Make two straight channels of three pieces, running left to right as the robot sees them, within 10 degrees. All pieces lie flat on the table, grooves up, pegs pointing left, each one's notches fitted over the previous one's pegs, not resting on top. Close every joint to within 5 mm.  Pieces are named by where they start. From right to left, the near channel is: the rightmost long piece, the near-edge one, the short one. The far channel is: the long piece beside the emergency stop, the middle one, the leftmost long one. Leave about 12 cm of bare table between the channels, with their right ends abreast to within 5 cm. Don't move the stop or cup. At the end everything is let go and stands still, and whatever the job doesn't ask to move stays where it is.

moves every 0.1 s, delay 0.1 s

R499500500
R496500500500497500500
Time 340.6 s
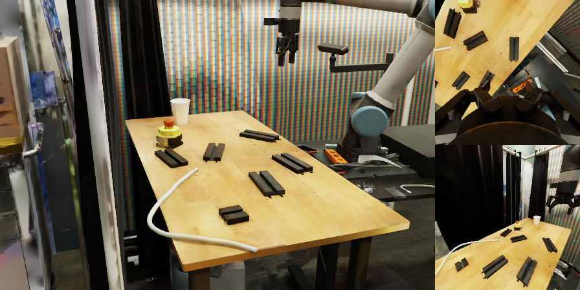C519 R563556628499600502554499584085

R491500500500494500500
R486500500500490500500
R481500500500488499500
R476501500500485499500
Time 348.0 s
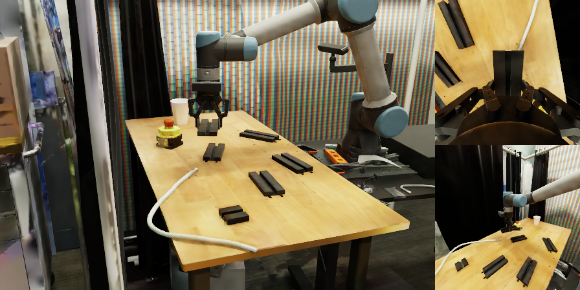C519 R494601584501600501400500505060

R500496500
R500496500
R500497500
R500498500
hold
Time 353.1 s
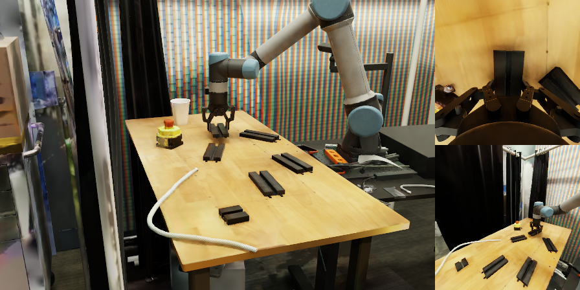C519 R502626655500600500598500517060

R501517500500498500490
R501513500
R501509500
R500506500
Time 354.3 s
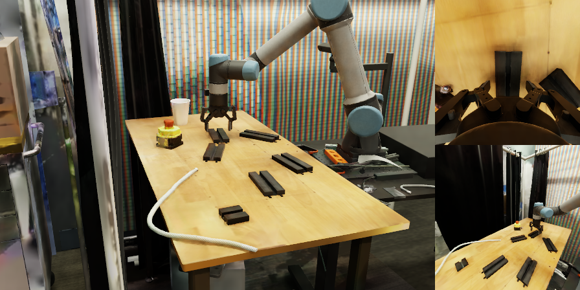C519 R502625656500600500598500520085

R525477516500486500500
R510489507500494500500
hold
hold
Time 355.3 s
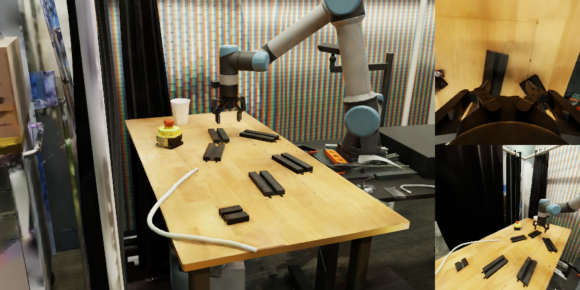C519 R512619660501600500592500539085

R544509494500476501500
R546510492500475501500
R546511491500475501500
R542510491500476500500
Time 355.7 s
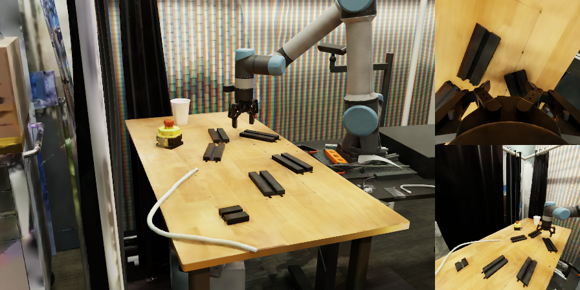C519 R529623657500600500575500566085

R537510492500479500500
R529508494500484500500
R519505496501490500500
R508502498501496500500
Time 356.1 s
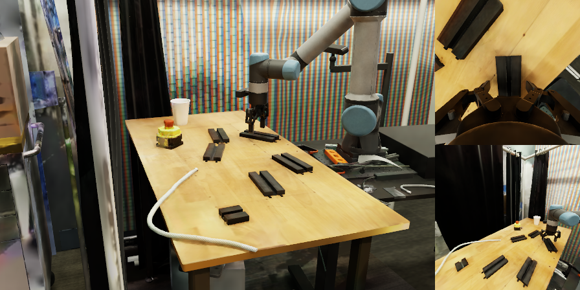C519 R542626654500600500556500583085

hold
hold
hold
hold
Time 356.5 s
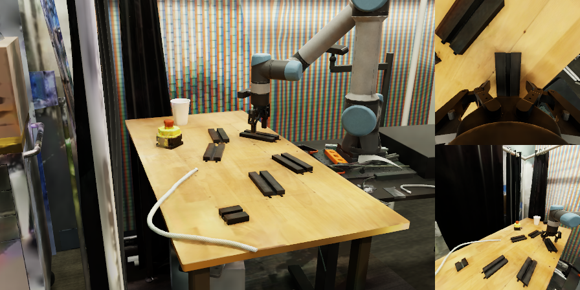C519 R543626654500600500555500584085

R501505500
R501510499
R502513499
R501512499
R501509500
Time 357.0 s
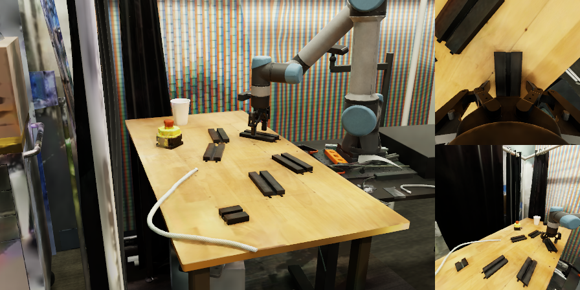C519 R544629654500600500555500584085

R501506500
R501503500499499500473
R501502500499499500473
R500501500500500500475
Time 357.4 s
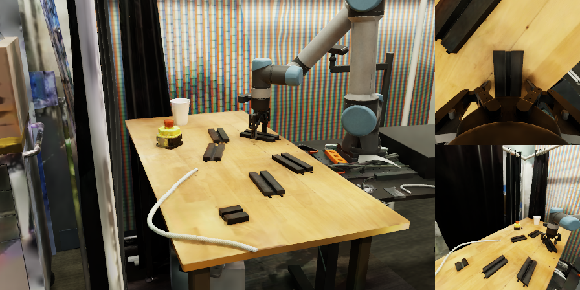C519 R544631654500600500554500584075

R501501500500501500491
R501499499
hold
hold
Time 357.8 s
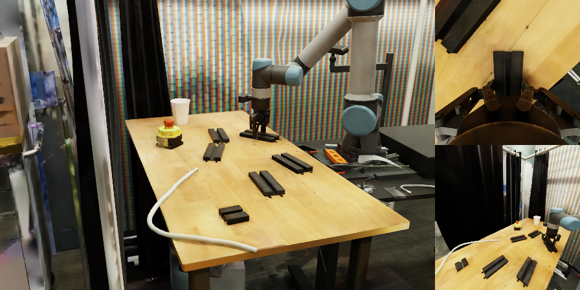C519 R544631653500600500554500584060

hold
hold
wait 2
R500483500500500500460
R500466500500500500460
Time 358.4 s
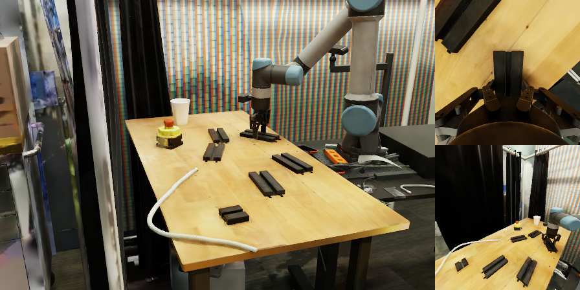C519 R544630653500600500554500584060

R499470501500500500460
R499487501
hold
hold
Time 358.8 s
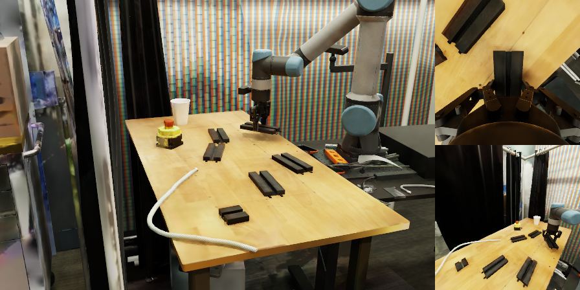C519 R544622653500600500555500584060

hold
R500499501500501500490
R501500503500507500490
R501501506500514500490
R502503509500522500490
R503504511500526500490
R505505513500530500490
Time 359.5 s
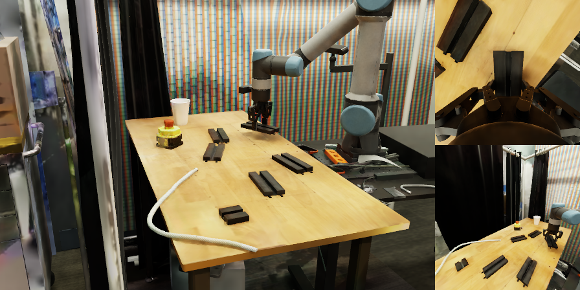C519 R544622655500600500566500575060

R505505513500531500490
R505506513500532500490
R505506512500530499490
R505506510500526499490
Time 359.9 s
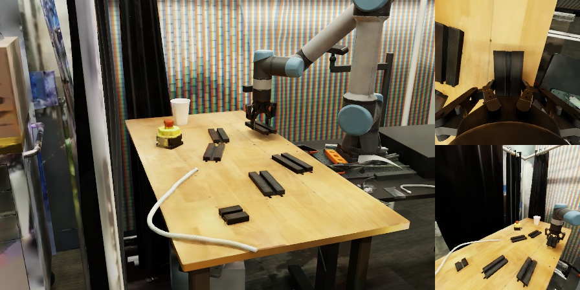C519 R545624661500600500592500540060

R504505508500520499490
R503503505500512500490
R502502502500506500490
R502502500
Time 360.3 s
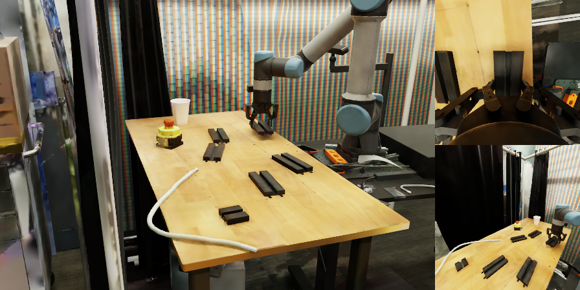C519 R546625663500600500598500518060

R501502499
R502502499
R501502499
hold
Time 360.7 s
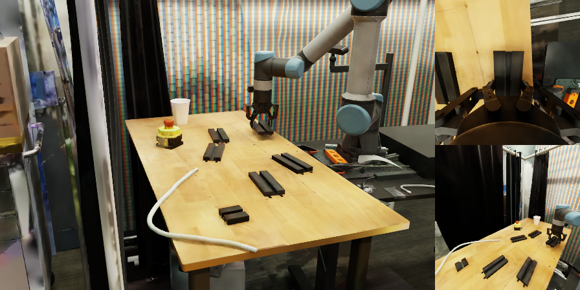C519 R547625663500600500599500517060

hold
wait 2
R500506500
R500512500
R501516500500499500490
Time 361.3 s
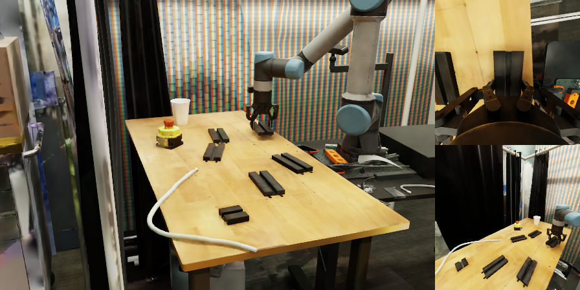C519 R547626663500600500599500517060

R501513500
R501508500
R500505500
R500503500499500500525
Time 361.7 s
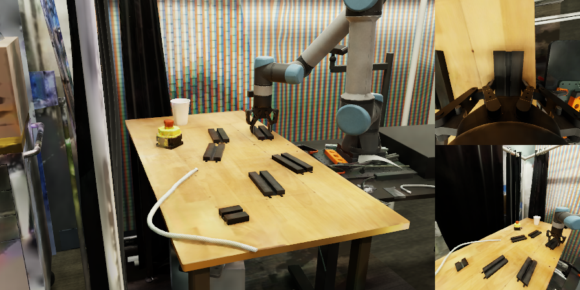C519 R547630663500600500598500518060

R500502500499500500525
R500500500500500500525
R500500500500500499518
R500486500500500499505
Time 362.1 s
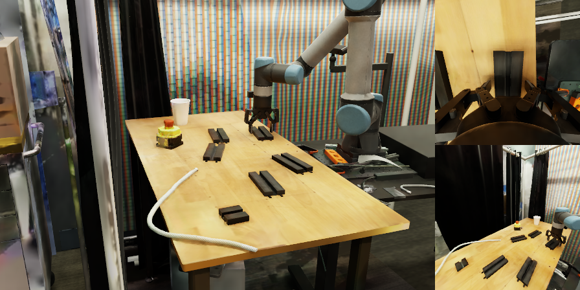C519 R547631663500600500598500518082

R500473500
R488463487500508501500
R477465474500515501500
R480477477500513501500
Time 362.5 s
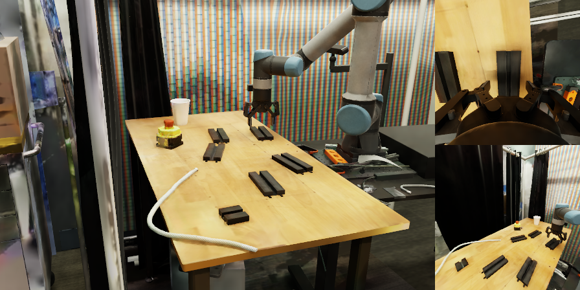C519 R545622661500600500599500513085

R491490490501505500500
hold
hold
hold
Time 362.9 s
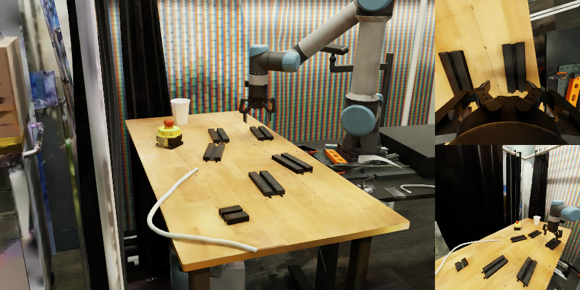C519 R541618657500600500600500505085

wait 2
R494498497500501500500
R479498487500502500500
R458500473500504500500
R440503455500506500500
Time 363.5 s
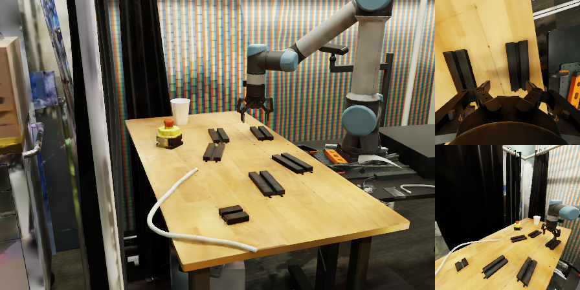C519 R537618654500600500600500503085

R430508438500507500500
R428513423500507500500
R434518415500507500500
R446520415500507499500
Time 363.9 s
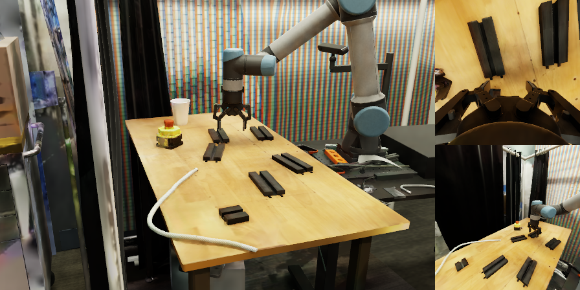C519 R515620635500600500600500496085

R462519427500506499500
R478514450500504499500
R491508477
R498503494
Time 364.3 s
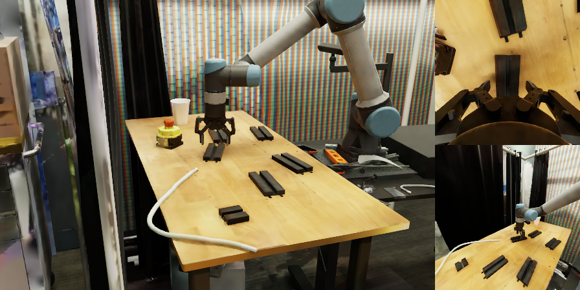C519 R499626608500600500599500488085

hold
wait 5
R500506500
R500511499
R500514499
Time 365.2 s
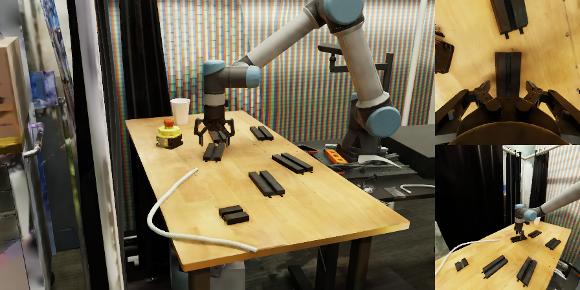C519 R498627607500600500599500488085

R500512499
R500508499
R501505499
R501503500500500500474
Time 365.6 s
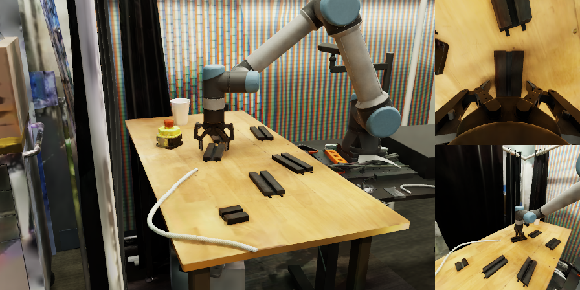C519 R498631607500600500599500488085

R501502500500500500474
R501502500500500500475
R501501500500500500492
hold
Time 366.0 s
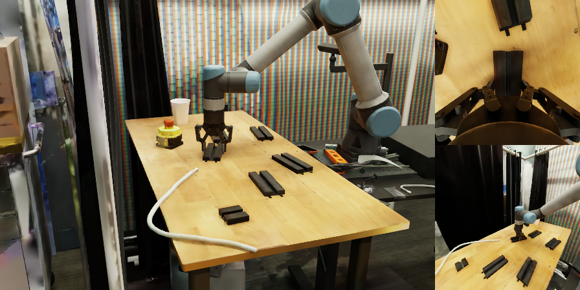C519 R498631607500600500599500488060

R501502500
R501502500
R501501500
R502502500
R502502500
R502501500
R502484500500500500460
R502468500500500500460
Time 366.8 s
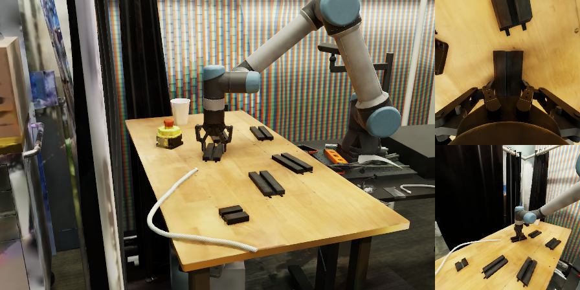C519 R498631607500600500599500488060

R501471500500500500460
R500486500
R499498500
R499498500
